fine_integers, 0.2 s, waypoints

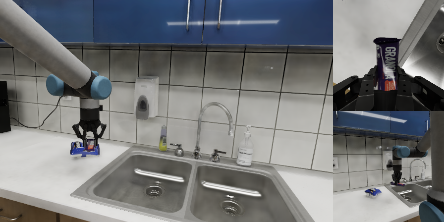R 485 36 147, 0 0 -100, 49 -87 0, 30. Camera -156 -447 429, 96 23 -17, 25 -97 6
48490,3610,14677,30384,7871,-4,2975

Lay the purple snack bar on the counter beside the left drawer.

49318,13214,12076,27850,14476,4,0
